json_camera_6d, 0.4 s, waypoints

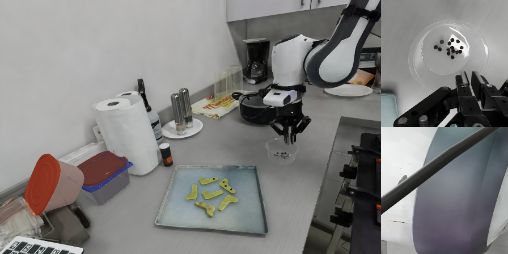R 353 49 689, 24 87 43, 95 -13 -27, 13. Camera 488, -13 -88 -45
{"arm": {"position": [0.353, 0.049, 0.689], "rotation": [0.181, -0.475, 0.861, 0.953, -0.131, -0.272], "gripper": 0.013}}

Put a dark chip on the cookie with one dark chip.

{"arm": {"position": [0.350, 0.061, 0.700], "rotation": [0.168, -0.467, 0.868, 0.960, -0.124, -0.253], "gripper": 0.012}}
